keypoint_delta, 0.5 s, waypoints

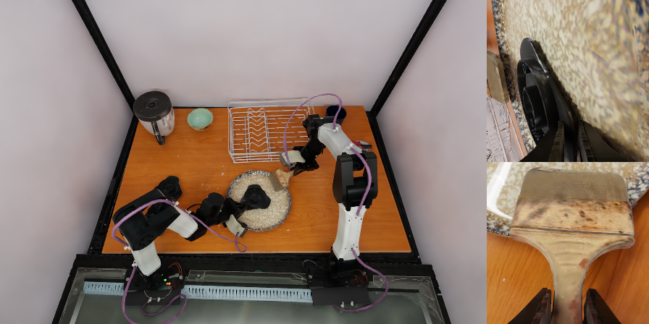R 181 887 524, -37 92 -14, -35 0 94, 18. L -19 948 400, 72 52 46, -44 85 -28, 8. Camera 967, -2 84 54, 100 2 0

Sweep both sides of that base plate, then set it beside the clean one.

R521476504491499518506500485 L500501499502494503498502501
